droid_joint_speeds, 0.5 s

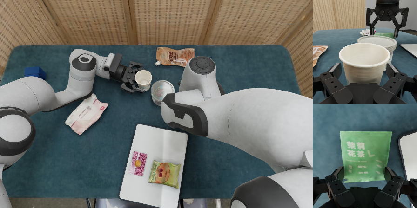R joints 6 21 5 -131 -4 151 87, 524 -153 58, 0 0 -100, -87 49 0, 76. L joints 29 81 -46 -70 -27 107 79, 647 14 43, -25 -95 -21, -97 26 1, 85. Camera 218 -29 865, 37 0 -93, 2 -100 1

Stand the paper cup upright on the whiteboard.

[0.00, 0.00, 0.00, 0.00, 0.00, 0.00, 0.00, 0.22, -0.01, 0.00, 0.00, 0.00, 0.00, 0.01, 0.00, 0.26]
